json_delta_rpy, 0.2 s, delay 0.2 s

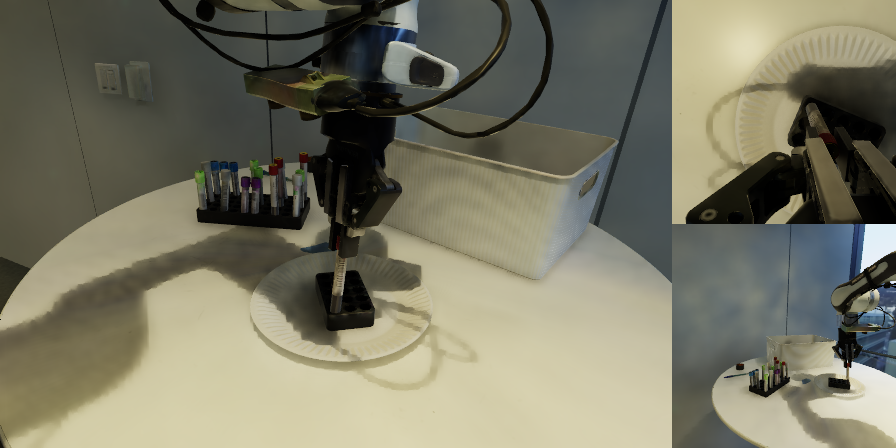R 356 -197 109, -13 4 -99, 57 82 -5, 16. Camera -57 -355 346, 83 34 -44, 39 -92 3

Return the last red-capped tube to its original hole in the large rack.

{"arm": {"position": {"x": 13.5, "y": 16.9, "z": 12.8}, "grip": 0.00}}
